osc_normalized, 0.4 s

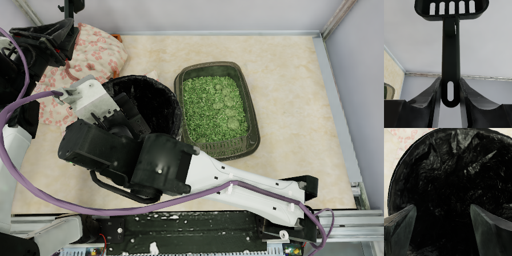R 223 168 307, 71 46 -53, 57 -82 3, 69. L 447 271 371, 97 -26 -2, 3 4 100, 21. Camera 39 3 789, 35 -2 -94, -2 -100 1

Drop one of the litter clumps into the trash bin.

[0.000, 0.000, 0.000, 0.000, 0.000, 0.000, -0.62, 0.000, 0.000, 0.000, 0.000, 0.000, 0.000, 1.00]
